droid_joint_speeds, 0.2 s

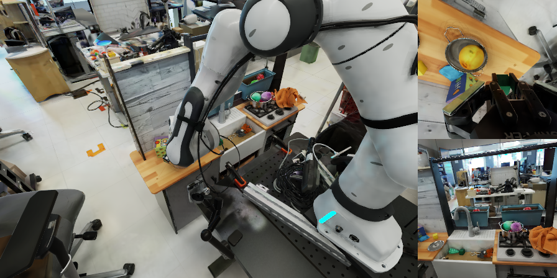R joints 25 47 6 -121 17 191 -19, 550 296 107, 31 20 -93, -49 87 2, 28. Camera -15 472 781, 60 -40 -70, -56 -83 -1

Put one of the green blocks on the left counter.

[0.45, 0.29, -0.20, 0.24, 0.23, 0.12, 0.20, 1.00]
